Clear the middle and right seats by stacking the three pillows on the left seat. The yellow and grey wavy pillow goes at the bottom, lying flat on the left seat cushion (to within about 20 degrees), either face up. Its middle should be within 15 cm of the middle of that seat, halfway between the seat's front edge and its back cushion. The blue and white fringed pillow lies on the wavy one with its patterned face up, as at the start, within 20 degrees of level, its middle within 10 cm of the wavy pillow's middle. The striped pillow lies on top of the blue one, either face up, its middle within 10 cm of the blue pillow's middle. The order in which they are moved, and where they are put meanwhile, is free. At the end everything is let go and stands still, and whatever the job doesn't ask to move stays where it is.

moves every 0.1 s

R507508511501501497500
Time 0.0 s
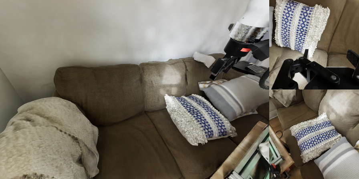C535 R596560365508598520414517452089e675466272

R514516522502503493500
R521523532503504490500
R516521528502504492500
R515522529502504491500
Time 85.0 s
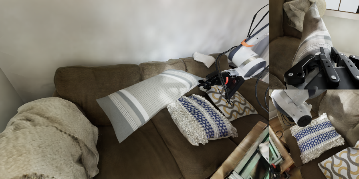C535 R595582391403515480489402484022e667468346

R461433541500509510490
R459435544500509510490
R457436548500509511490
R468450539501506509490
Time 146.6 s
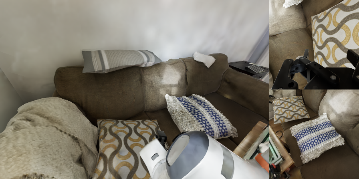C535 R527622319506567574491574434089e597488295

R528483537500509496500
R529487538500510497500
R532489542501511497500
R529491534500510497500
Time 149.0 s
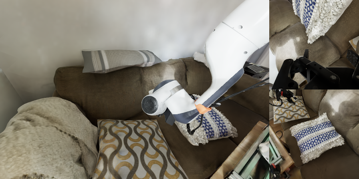C535 R557626388547560565458580457089e594492319

R515517530500510501500
R515520530501510501500
R517523533501510500500
R514521527501509501500e493521522
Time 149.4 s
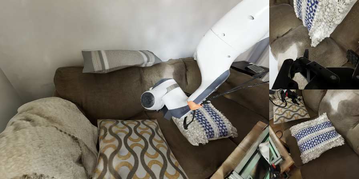C535 R561630398552558563456581462089e592497324

R514524528501509500500e493524523
R514526530502508500500
R514528533503508500500
R512525527502507500500
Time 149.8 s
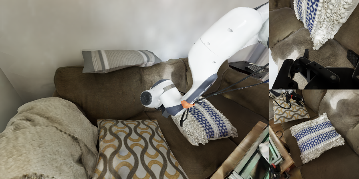C535 R565636407556556561454582466089e590504329

R512526529503506499500
R513527531503506499500
R514529535504507499500
R513525529503506499500
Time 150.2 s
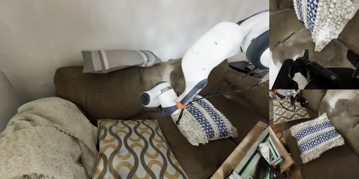C535 R569642417560553560455584471089e588513333

R514526530503507499500
R514527532503507499500
R515528534503508499500
R514525528503507499500
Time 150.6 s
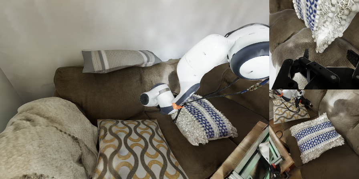C535 R572649427562550560455586476089e587522338

R514523524502507499500
R513520520502507499500
R511517517502507499500
R511515514501507498500
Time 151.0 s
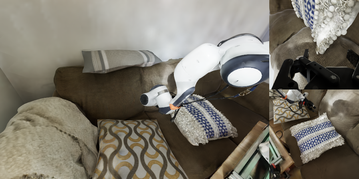C535 R574654434564548560454587479089e587530342

R511513511501507498500
R511512508500506498500
R510510506499506498500
R510509505499506498500
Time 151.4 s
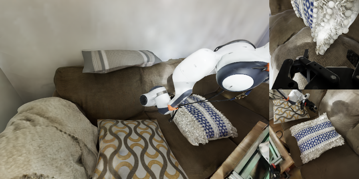C535 R575656437565546560455587482089e587535343

R511508505499506499500
R511508505498505498500
R511507503498505498500
R511506501498505498500
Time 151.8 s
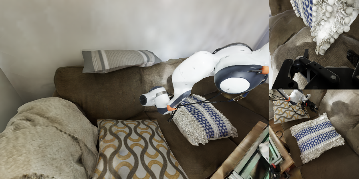C535 R576658440566545560455588484089e588538345

R510505498497505498500
R509504497497504499500
R509503496497504499500
R509502496497504499500
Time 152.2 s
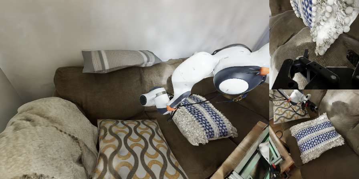C535 R577658440567545559455588484089e588539345

R508502497497504499500
R505502497498503499500
R502502498
R500502498
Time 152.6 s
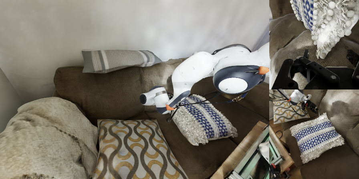C535 R578658440569546556455588484089e589539346

R499501498
hold
hold
hold
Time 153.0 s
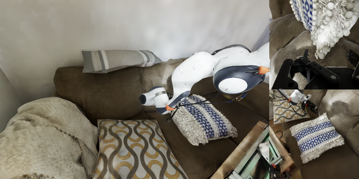C535 R578659439569546556455588484089e589540346

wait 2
R509510507
R517521513
R520526516
R522529520
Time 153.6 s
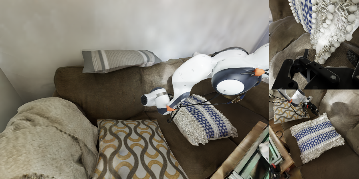C535 R583663441571545554456588484089e590542348

R518527522
R514523522501498502500
R508517519501498502500
R506514517501497502500
